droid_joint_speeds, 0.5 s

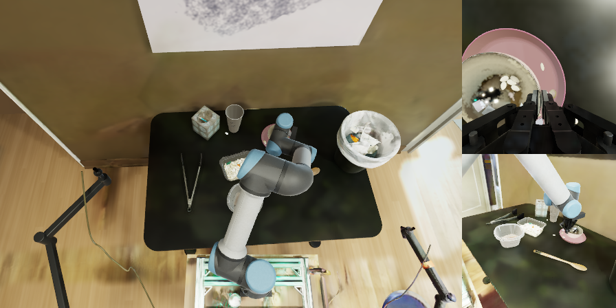R joints -203 -47 92 -143 -89 82, 702 -142 66, 14 -3 -99, -96 25 -15, 5. Camera -86 140 1496, 45 -2 -89, 0 -100 2

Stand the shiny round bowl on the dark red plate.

[0.00, 0.00, 0.00, 0.00, 0.00, 0.00, 0.67]
